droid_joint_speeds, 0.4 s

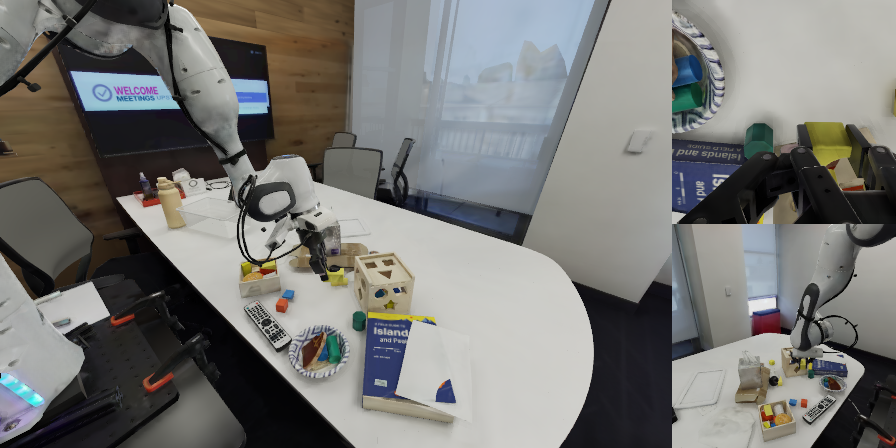R joints 15 40 -20 -126 19 174 33, 563 -115 142, 14 -18 -97, 80 60 1, 30. Camera 114 -529 591, 70 57 -43, 63 -77 -1

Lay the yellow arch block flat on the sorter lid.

[-0.25, -0.06, 0.01, 0.29, -0.10, -0.28, -0.33, 1.00]
